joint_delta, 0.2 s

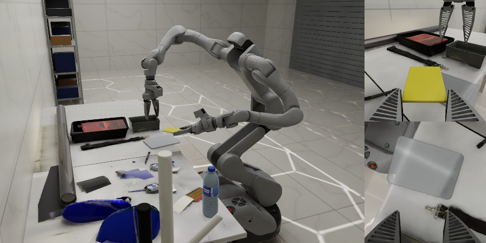R joints 74 -43 -139 -104 30 -18 60, 493 -212 157, -1 0 -100, 90 43 0, 74. L joints 89 30 -3 -143 -14 30 -29, 400 38 131, 63 -68 -38, -73 -68 0, 74. Camera 976 1689 831, -32 -88 -34, -94 34 0

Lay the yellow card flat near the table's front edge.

R500483485515489510499501 L526490473503493489500494
